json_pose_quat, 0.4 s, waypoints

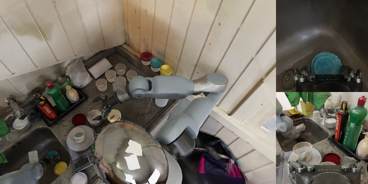R 421 -95 352, 48 69 -54, 82 -57 -1, 100. L 524 217 34, 41 -25 -88, -53 -85 0, 81. Camera -56 53 1200, 38 -40 -83, -72 -70 0
{"right": {"position": [0.421, -0.095, 0.352], "rotation": [0.225, -0.778, -0.404, -0.426], "gripper": 0.100}, "left": {"position": [0.524, 0.217, 0.034], "rotation": [0.067, 0.932, -0.265, 0.237], "gripper": 0.081}}

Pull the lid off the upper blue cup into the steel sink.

{"right": {"position": [0.406, -0.153, 0.358], "rotation": [0.201, -0.794, -0.458, -0.346], "gripper": 0.068}, "left": {"position": [0.532, 0.215, 0.015], "rotation": [0.066, 0.932, -0.266, 0.239], "gripper": 0.040}}
